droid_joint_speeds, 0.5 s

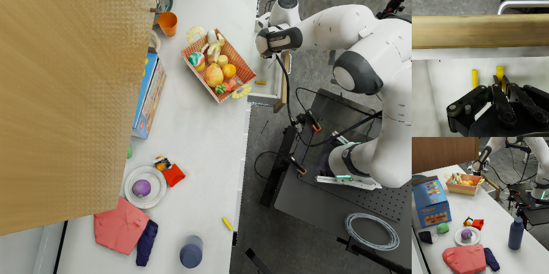R joints -21 41 -14 -110 19 148 -65, 488 -354 -124, -4 2 -100, -28 96 3, 11. Camera 496 343 995, 8 -18 -98, -91 -41 0

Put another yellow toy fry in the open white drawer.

[-0.01, 0.05, 0.02, 0.02, 0.01, 0.03, 0.00, 1.00]
